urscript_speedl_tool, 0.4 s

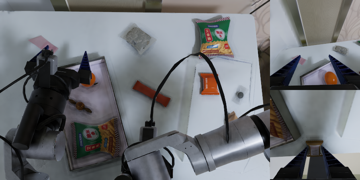R 34 894 38, 1 99 13, 100 0 -6, 48. L -187 806 348, 14 28 95, 99 3 -15, 103. Camera 913, 0 96 28, 100 0 0

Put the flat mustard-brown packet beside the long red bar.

speedl(in_tool([0.018, -0.002, -0.119, 0.00, 0.00, 0.00]), a=5) # right
rq_move(148) # right
speedl(in_tool([0.000, 0.000, 0.000, 0.00, 0.00, 0.00]), a=5) # left
rq_move(0) # left
